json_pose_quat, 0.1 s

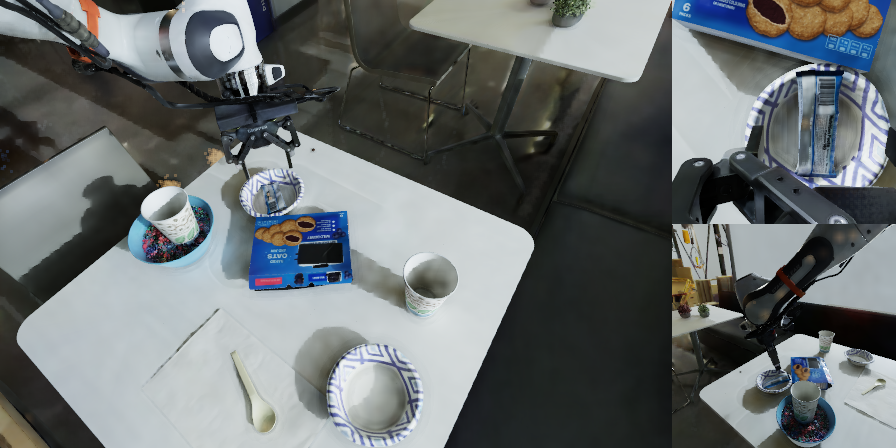R 670 83 107, -17 -21 -96, -77 64 0, 88. Camera 314 -356 638, 47 37 -80, 54 -84 -6
{"arm": {"position": [0.670, 0.083, 0.107], "rotation": [0.121, 0.419, -0.898, 0.058], "gripper": 0.088}}

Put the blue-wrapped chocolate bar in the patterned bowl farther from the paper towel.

{"arm": {"position": [0.658, 0.081, 0.136], "rotation": [0.125, 0.424, -0.895, 0.060]}}
